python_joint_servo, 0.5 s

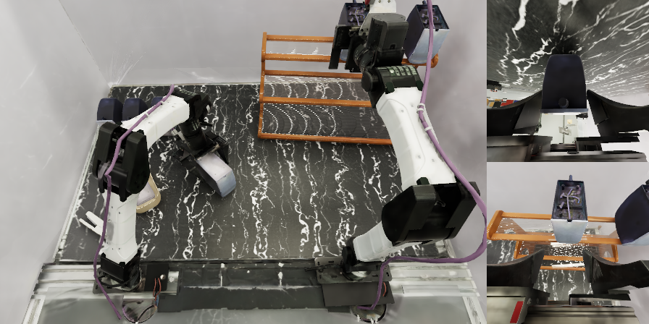R joints 1 87 92 -23 6 1, 467 -315 356, 94 -10 -32, -10 -99 2, 86. L joints -25 125 102 -76 15 -64, 305 79 76, -23 -17 -96, 64 -77 -2, 90. Camera -139 -20 849, 51 0 -86, -4 -100 -2
right.servo_j([0.012, 1.526, 1.605, -0.407, 0.111, 0.024])
right.gripper.move(0.086)
left.servo_j([-0.442, 2.176, 1.779, -1.321, 0.256, -1.110])
left.gripper.move(0.090)

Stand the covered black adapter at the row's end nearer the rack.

right.servo_j([0.004, 1.516, 1.644, -0.314, 0.126, 0.019])
left.servo_j([-0.442, 2.176, 1.779, -1.324, 0.256, -1.110])
